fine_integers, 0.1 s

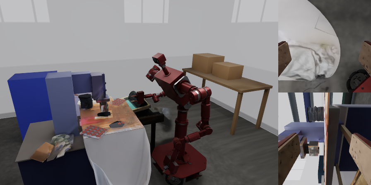R 420 -388 5, 100 1 0, 0 0 -100, 54. L 432 396 -396, 34 -1 -94, 0 -100 1, 74. Base. Head 0 29. Camera 1142 1405 788, -39 -86 -34, -91 41 0
41985,-38756,477,-12191,11995,-12008,5382,43224,39597,-39586,30797,-24,5472,7400,0,0,0,0,5122

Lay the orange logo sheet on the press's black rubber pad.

41989,-38747,490,-12197,11989,-12011,5364,43239,39580,-39585,30785,-35,5494,7400,930,304,18,0,5119
